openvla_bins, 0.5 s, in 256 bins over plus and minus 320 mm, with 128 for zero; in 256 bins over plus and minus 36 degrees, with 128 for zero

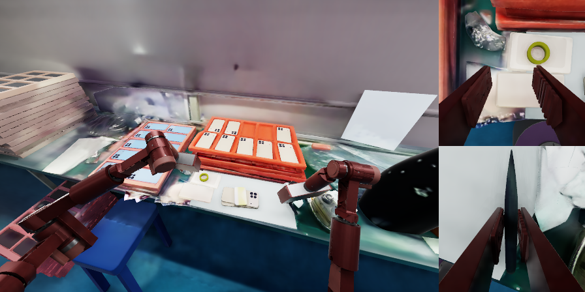R 306 235 650, -4 58 82, 98 -14 15, 13. L -147 107 675, 9 42 90, 98 13 -16, 39. Base. Camera 646, 0 -77 -64

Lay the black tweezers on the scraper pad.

128 120 122 129 128 128 12 128 128 128 128 128 128 111 128 128 128
